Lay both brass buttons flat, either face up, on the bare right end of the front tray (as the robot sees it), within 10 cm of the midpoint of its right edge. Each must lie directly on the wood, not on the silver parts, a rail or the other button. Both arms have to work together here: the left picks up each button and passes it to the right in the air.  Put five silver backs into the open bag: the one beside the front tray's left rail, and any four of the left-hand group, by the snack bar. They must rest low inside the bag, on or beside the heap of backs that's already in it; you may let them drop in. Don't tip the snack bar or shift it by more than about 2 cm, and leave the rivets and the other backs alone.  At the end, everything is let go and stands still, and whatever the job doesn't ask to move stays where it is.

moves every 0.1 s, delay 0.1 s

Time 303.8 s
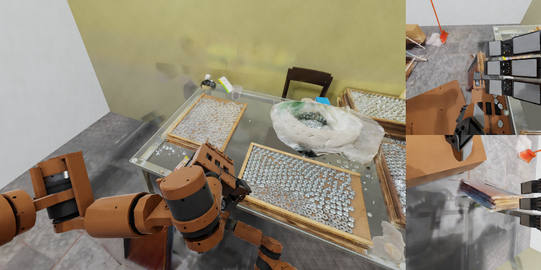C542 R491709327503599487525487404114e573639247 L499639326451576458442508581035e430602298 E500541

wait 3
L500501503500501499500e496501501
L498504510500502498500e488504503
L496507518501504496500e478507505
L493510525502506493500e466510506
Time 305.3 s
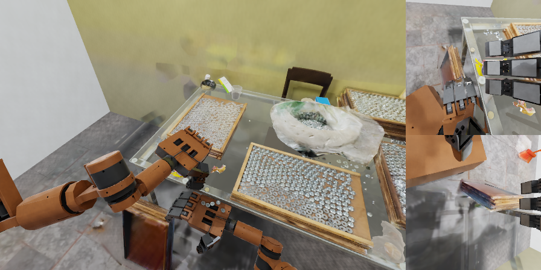C542 R491709327503599487525487404114e573639247 L484644351467593482474509596036e381609297 E500541

L479491500505509493500e454495485
L483491497504508495500e463494486
L487493497503506497500e473494489
L493495498502503498500e485496494
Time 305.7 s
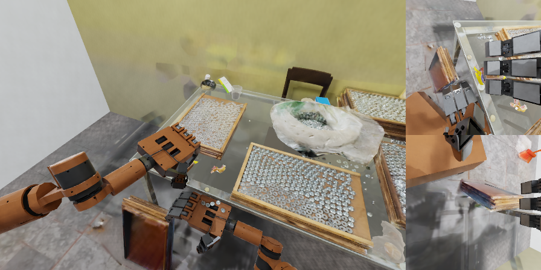C542 R491709327503599487525487404114e573639247 L477640350473596491485505599036e365607292 E500541

L497498499e494498497
hold
hold
hold
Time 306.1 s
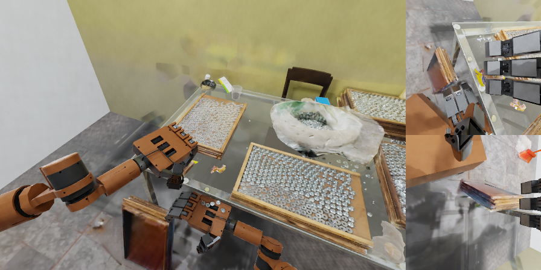C542 R491709327503599487525487404114e573639247 L476640350473596492486505599036e363607291 E500541

hold
L501499501e500499500
L502498505500501498500e500500500
L504496511501501497500e500501499
L506494517503501496500e502503499
L506494522504501495500e502504498
L507492525504502494500e502505497
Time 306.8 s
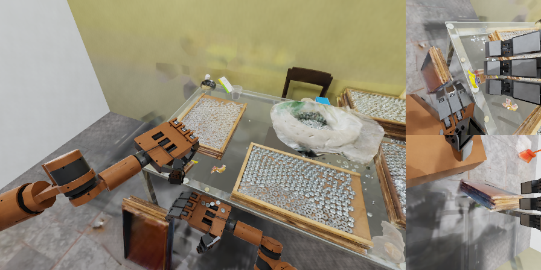C542 R491709327503599487525487404114e573639247 L478638356479598496489502599036e363608290 E500541

L506492529505502494500e503506497
L505493530505503493500e503506496
L502494531506503493500e502507496
L499495530506504493500e503507495
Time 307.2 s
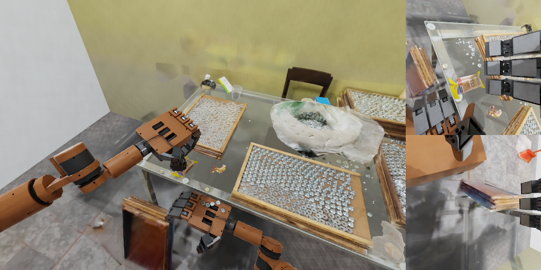C542 R491709327502599487525487404114e573639247 L480635367488599503492496600036e364610289 E500541

L496497529506505494500e503508495
L493500527505505494500e504508495
L490504524505505495500e504508495
L489508519504506495500e504508495
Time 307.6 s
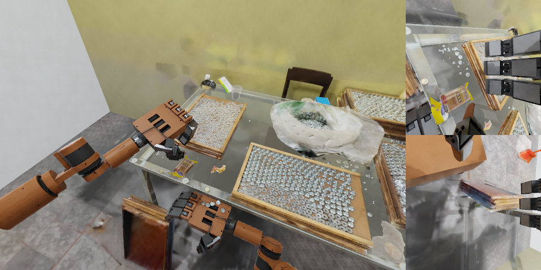C542 R491709327502599487525487404114e573639247 L478634379497599512498488599036e365613287 E500541

L486511516504506496500e504508495
L484514511504507497500e504508494
L482517506503507497500e504508494
L481521501502507498500e503507494
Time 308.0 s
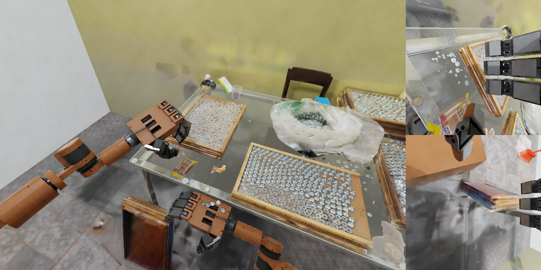C542 R491709327502599487525487404114e573639247 L472639385505598518507482598036e367617285 E500541

L481522497501508498500e503507495
L481523493500508498500e504506495
L481523490499507499500e503506495
L483522487499507499500e502505495
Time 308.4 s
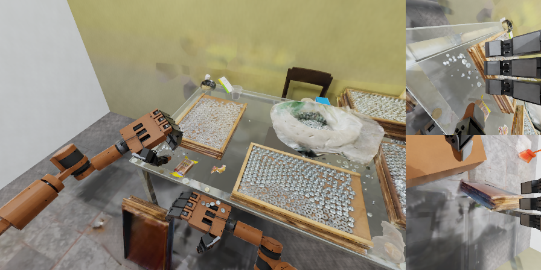C542 R491709327502599487525487404114e573639247 L464648383510598518517481597036e368620283 E500541

L484521486499507499500e502505496
L486519485499506498500e502504496
L488515486499505499500e501503496
L490512488499504499500e501503497
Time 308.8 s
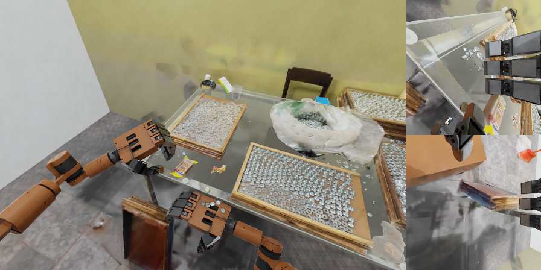C542 R491709327502599487525487404114e573639247 L457657377513598515526482595036e369622281 E500541

L493509491499503499500e501502498
L496505495e500501499
L499501498e500500499
hold
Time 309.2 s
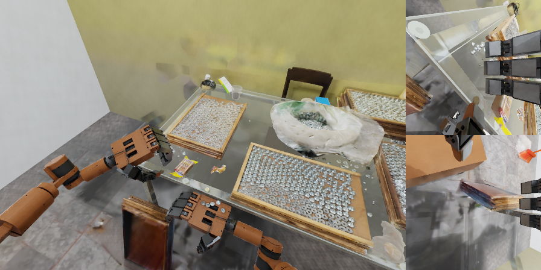C542 R491709327502599487525487404114e573639246 L455660374514598513529483594036e369622280 E500541

hold
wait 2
R499494491
R497488481499499500500
R498470483
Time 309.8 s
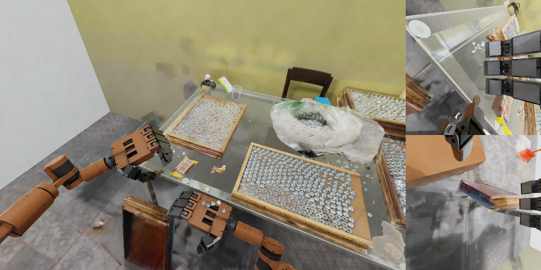C542 R491706325502599487524487404114e574640243 L455660374514598513529483594036e369622280 E500541

R499455488499500500500
R500448493
R501446496e516504482
R501446496501501499500e519505488
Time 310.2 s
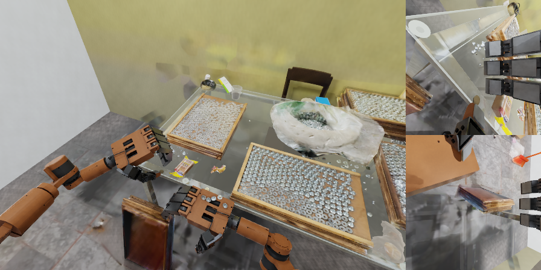C542 R491687321501599485524485404114e575641233 L455660374514598513529483594036e369622280 E500541

R501446496
R502446498501502499500
R504446502
R511452512501505500500
